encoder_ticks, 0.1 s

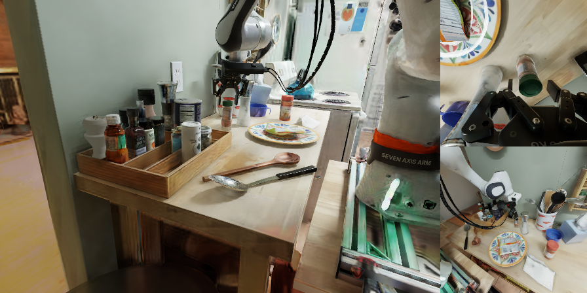R joints 10 14 -32 -128 6 153 19, 545 -238 107, 15 -15 -98, 72 69 1, 66. Camera 109 649 293, 43 -83 -35, -88 -47 3
2158,2211,1684,588,2119,3791,2262,66

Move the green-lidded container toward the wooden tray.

2162,2212,1680,590,2113,3784,2272,26
